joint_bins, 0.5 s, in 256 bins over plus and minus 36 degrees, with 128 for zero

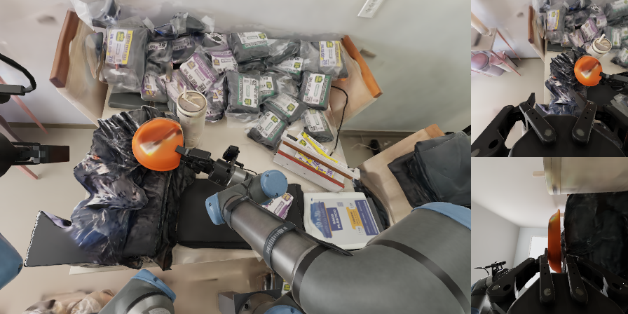R joints -68 -102 -131 -113 228 -82, 484 31 235, 41 89 19, 11 16 -98, 30. L joints -46 -53 -110 -84 71 40, 372 278 436, 49 4 -87, 1 -100 -4, 88. Camera 139 6 859, 45 -21 -87, -10 -98 18

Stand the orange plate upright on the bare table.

124 138 129 116 125 131 2 128 128 128 128 128 128 255
